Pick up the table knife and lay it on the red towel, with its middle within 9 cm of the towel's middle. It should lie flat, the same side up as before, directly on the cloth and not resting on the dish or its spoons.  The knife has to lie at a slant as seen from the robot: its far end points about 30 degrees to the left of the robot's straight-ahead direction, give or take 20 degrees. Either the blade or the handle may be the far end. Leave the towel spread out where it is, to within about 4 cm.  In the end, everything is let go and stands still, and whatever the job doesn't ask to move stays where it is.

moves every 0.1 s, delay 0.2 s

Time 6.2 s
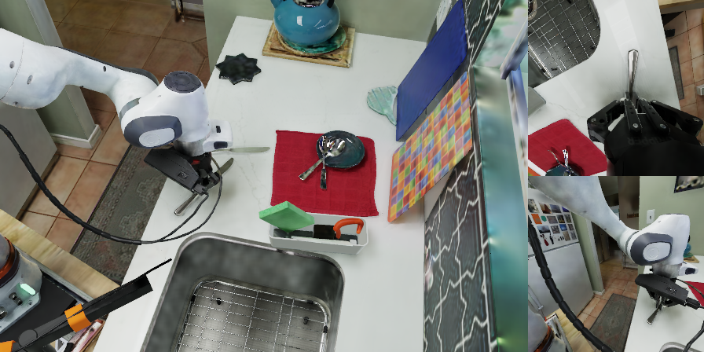C553 R464737416501600498419502559012e365615381

R542458513501492501490
R547468515501491502490
R547481516501491503490
R537493513500493503490
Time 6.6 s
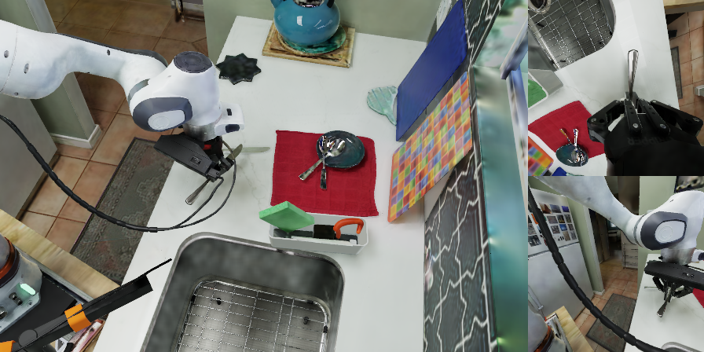C553 R472726419503600498416503555012e366616382

R539499513500492503490
R541500514500491503490
R546498516501490503490
R538498514502493503490
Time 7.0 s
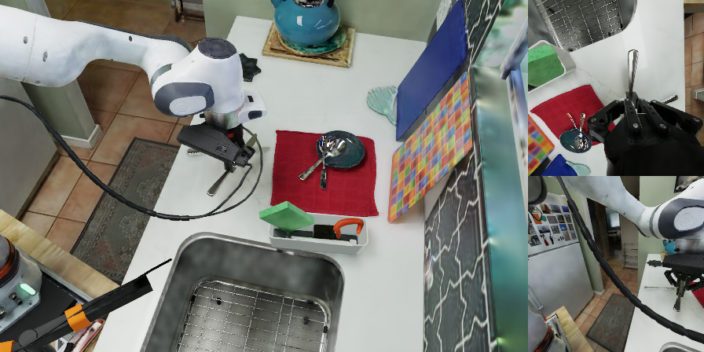C553 R483722422503600498412503548012e372619390

R540501516502493503490
R542503517502492503490
R547503519502490503490
R539503516502492503490
